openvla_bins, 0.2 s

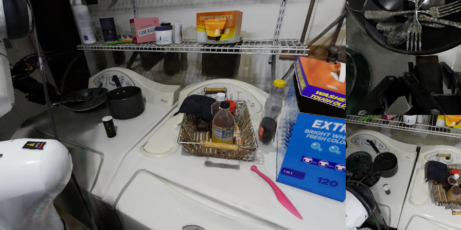R -506 -62 809, 77 49 41, 6 58 -81, 39. Camera 463, -6 -86 -51

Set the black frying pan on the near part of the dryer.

122 148 133 131 127 128 1
